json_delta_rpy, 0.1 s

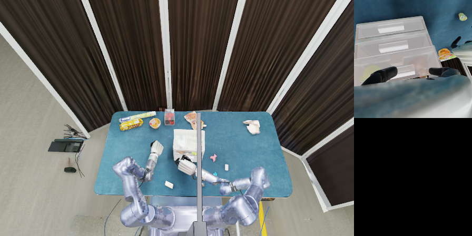R 354 14 193, 72 11 -68, 4 98 21, 53, tips -4 89 122, -14 132 140, -22 85 85, -38 77 76, -54 79 68. L 467 228 69, 20 36 -91, 87 -50 0, 47, tips -5 88 121, 8 126 142, 19 82 84, 31 76 70, 49 80 63. Camera -117 45 1411, 54 1 -84, 0 -100 -1

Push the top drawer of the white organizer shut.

{"right": {"position": {"x": 4.5, "y": -0.4, "z": -0.4}, "grip": 0.50}, "left": {"grip": 0.42}}
